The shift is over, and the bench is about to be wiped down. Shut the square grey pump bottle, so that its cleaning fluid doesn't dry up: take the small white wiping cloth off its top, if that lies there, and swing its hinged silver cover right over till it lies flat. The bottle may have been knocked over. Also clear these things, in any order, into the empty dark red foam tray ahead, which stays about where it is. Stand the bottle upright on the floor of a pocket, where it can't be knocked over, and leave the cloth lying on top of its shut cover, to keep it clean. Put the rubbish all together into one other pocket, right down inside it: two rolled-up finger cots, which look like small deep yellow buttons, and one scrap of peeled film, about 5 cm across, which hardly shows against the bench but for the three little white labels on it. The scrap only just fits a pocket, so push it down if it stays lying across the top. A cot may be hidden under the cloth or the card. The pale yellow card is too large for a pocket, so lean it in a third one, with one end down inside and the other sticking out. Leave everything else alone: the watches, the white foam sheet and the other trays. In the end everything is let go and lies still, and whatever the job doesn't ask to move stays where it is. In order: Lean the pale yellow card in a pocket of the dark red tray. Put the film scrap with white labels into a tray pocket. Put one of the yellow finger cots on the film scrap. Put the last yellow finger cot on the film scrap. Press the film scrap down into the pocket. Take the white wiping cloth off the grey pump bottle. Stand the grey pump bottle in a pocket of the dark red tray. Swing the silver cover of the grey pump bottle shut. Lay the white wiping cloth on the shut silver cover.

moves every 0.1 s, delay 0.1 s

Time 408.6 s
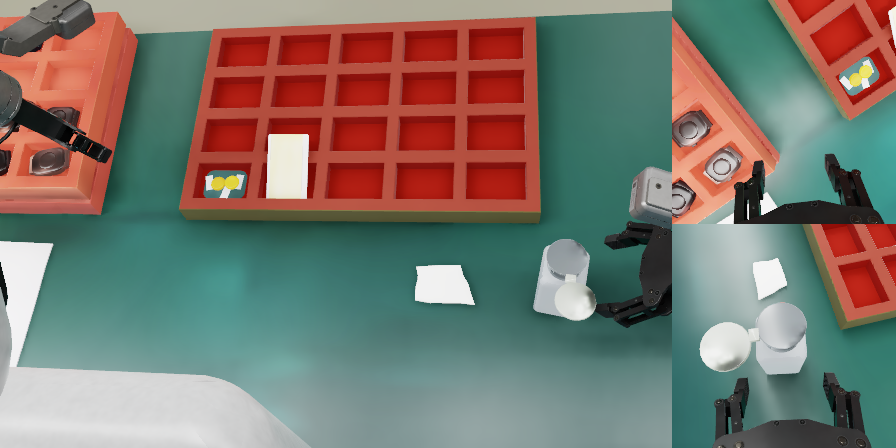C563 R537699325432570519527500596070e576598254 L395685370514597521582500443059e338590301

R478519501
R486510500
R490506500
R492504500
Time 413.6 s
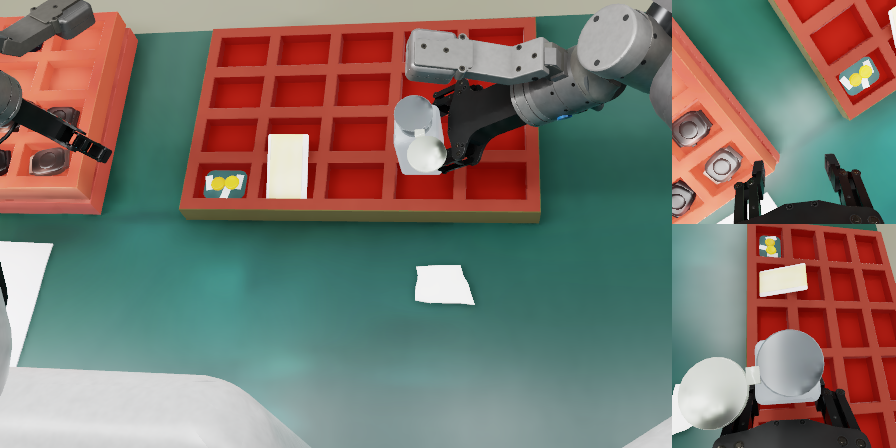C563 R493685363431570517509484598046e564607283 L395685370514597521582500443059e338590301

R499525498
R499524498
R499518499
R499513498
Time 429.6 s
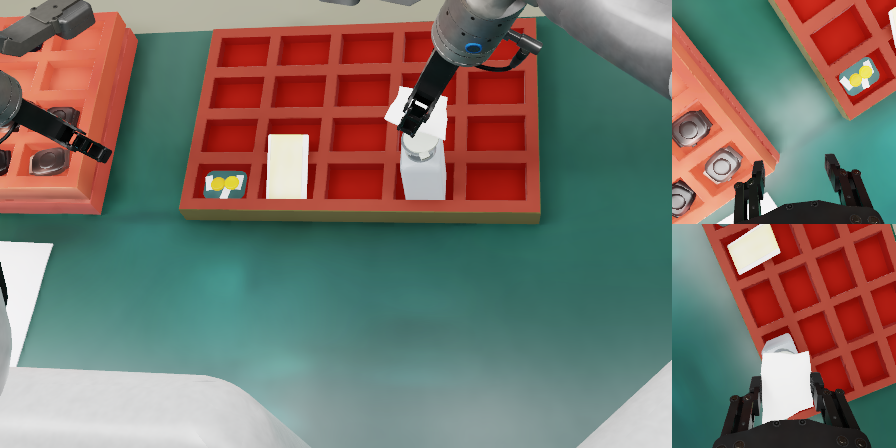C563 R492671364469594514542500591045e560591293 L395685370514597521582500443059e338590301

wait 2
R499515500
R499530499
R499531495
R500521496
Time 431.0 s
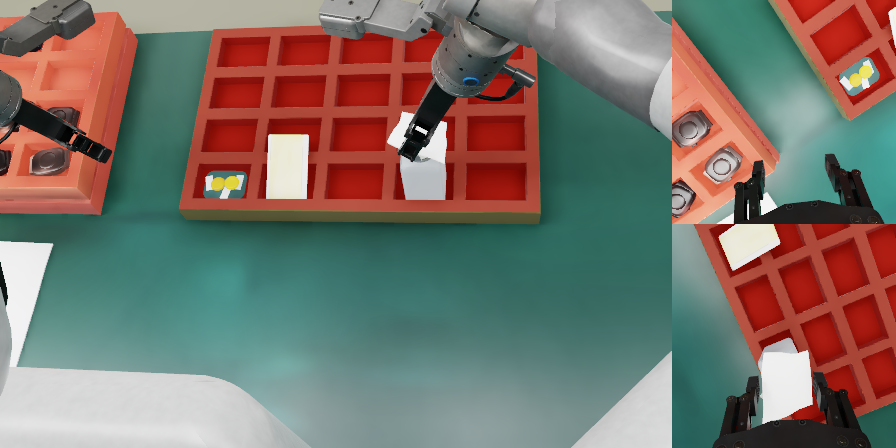C563 R491682364469594515542500591057e558595294 L395685370514597521582500443059e338590301

hold
hold
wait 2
R501495500
R500489500
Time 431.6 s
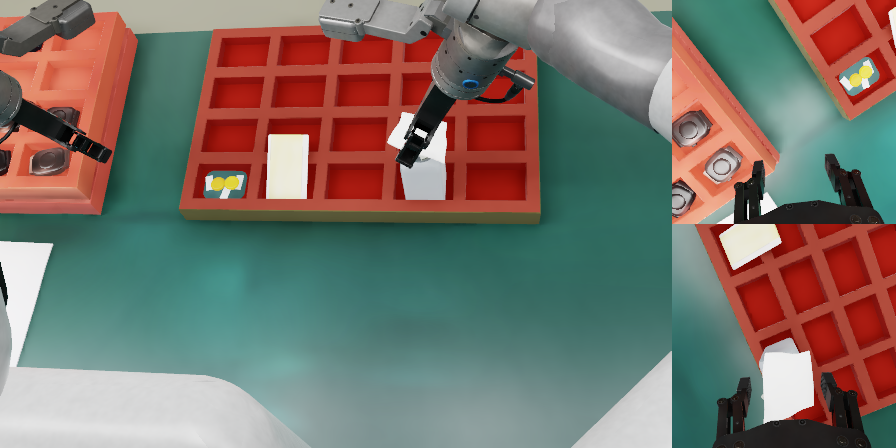C563 R491683363469594514542500591066e558595294 L395685370514597521582500443059e338590301

R500481501
R499476502
R500467502
R499461502
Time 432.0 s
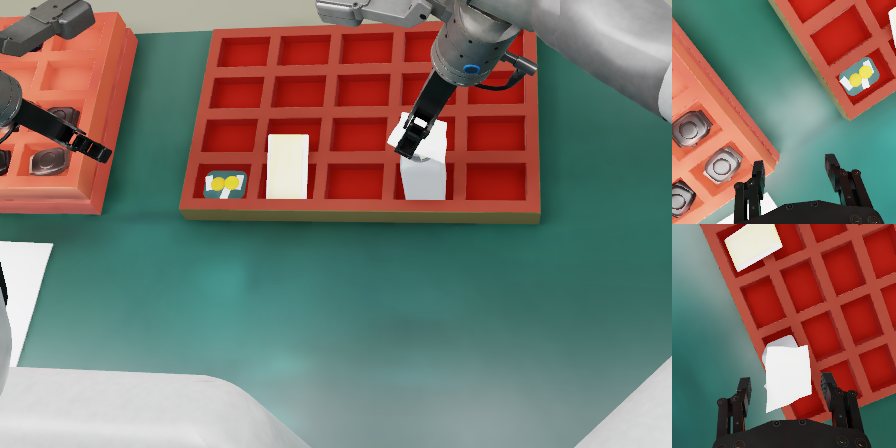C563 R491676363469594514542501591066e559592293 L395685370514597521582500443059e338590301

R499458503
R499458503e501475499
R500473503e500482499
R502490502
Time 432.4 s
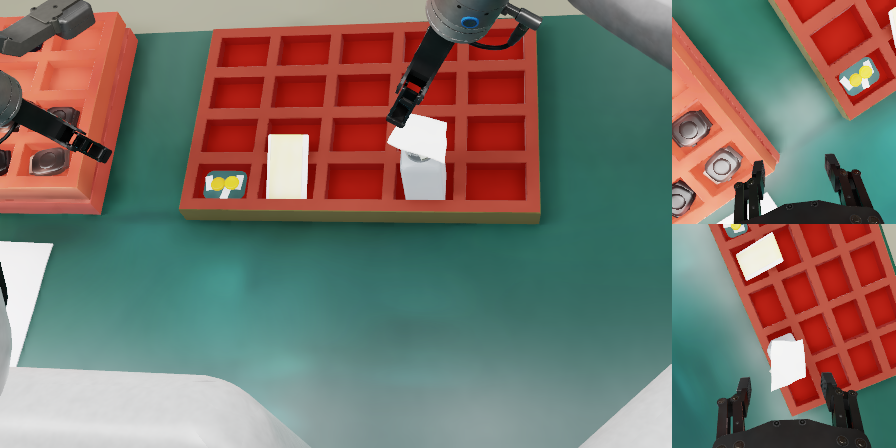C563 R491661363468594514542500591066e560585292 L395685370514597521582500443059e338590301

hold
hold
hold
hold
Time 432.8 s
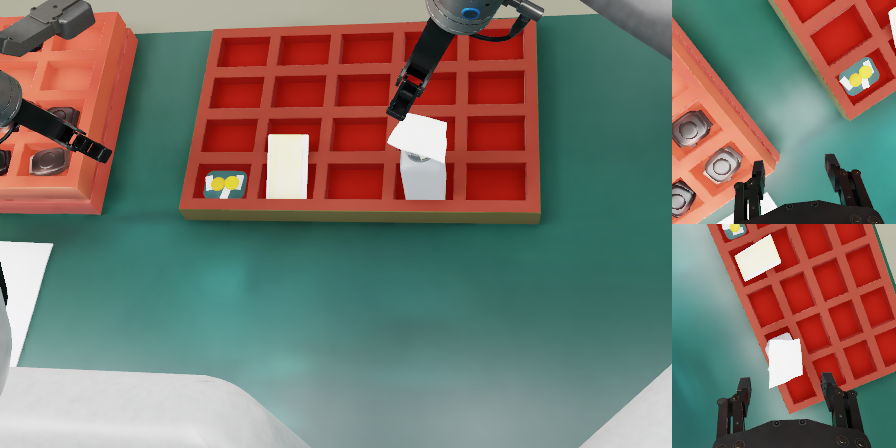C563 R491660363468594515542500591066e560584292 L395685370514597521582500443059e338590301

hold
hold
hold
hold
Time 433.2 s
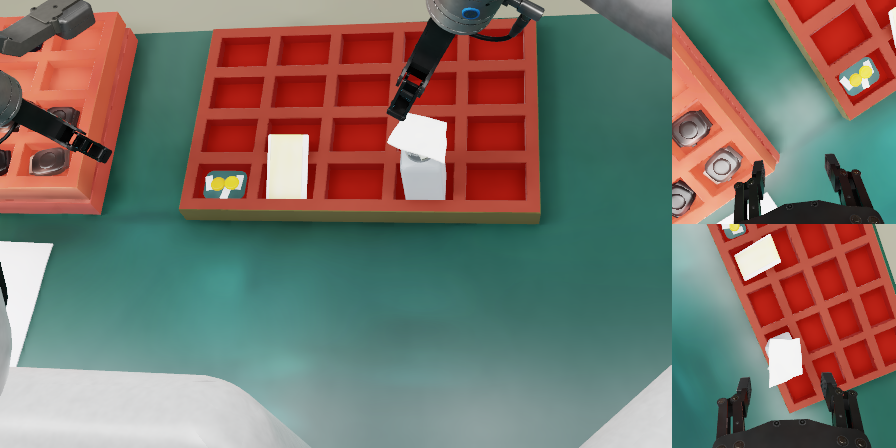C563 R491660363469594515542500591066e560584292 L395685370514597521582500443059e338590301

hold
hold
hold
hold
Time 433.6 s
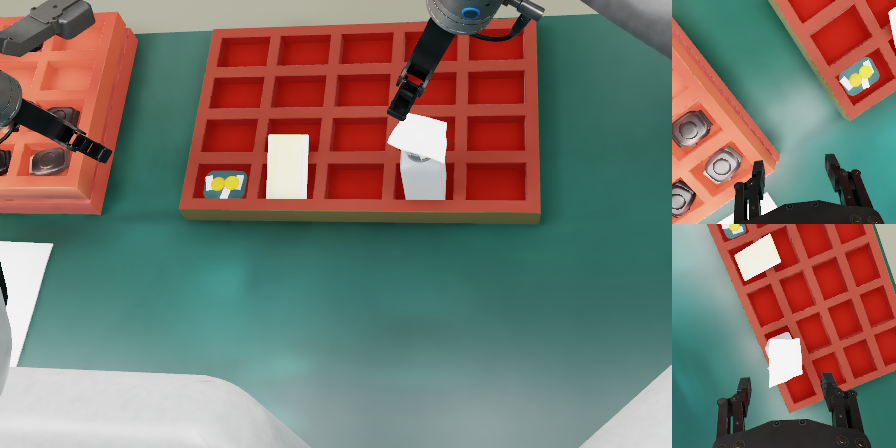C563 R491659363469594515542500591066e560584292 L395685370514597521582500443059e338590301

hold
hold
hold
hold
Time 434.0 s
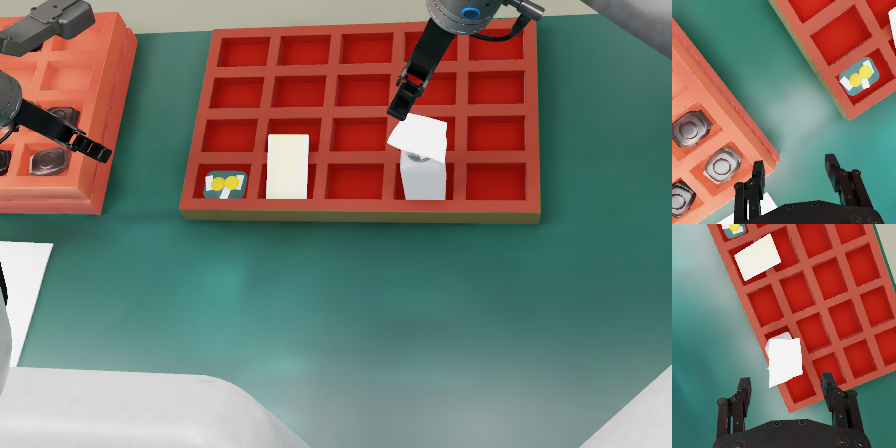C563 R491659363469594515542500591066e560584292 L395685370514597521582500443059e338590301

done
